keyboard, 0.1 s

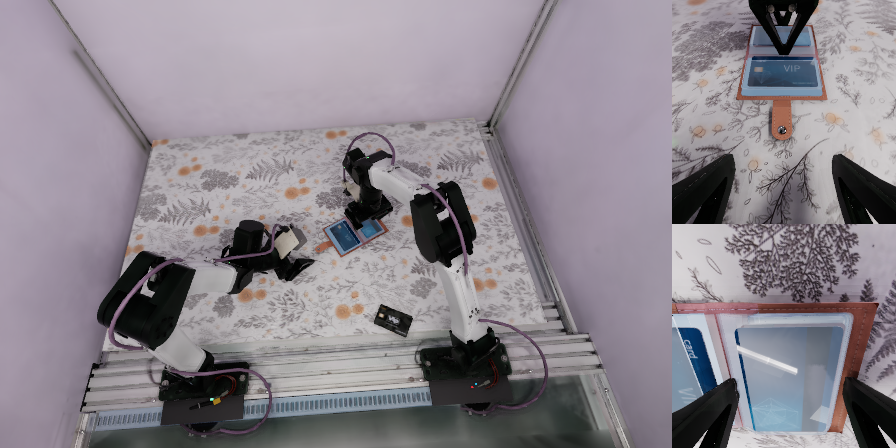R 71 896 516, -1 100 -3, 85 2 52, 73. L -105 871 413, 72 55 42, 51 -1 -86, 70. Camera 912, -2 87 50, 100 2 0

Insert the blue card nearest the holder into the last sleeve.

R> r7 L> x1
